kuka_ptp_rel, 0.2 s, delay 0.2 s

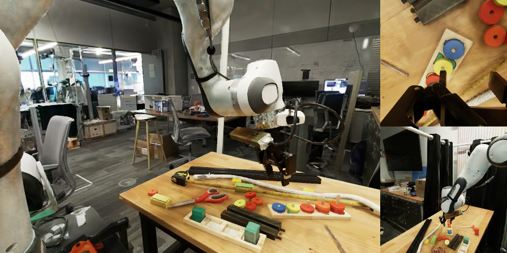R joints 12 31 -13 -118 -1 156 22, 624 -31 100, 12 -12 -99, 35 93 -7, 53. Camera 58 -301 387, 64 74 -20, 76 -65 -2

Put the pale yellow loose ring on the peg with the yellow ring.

PTP_REL {A1 4.59, A2 -1.87, A3 -2.30, A4 -3.66, A5 -4.43, A6 1.87, A7 1.46}
GRIP(53.6)
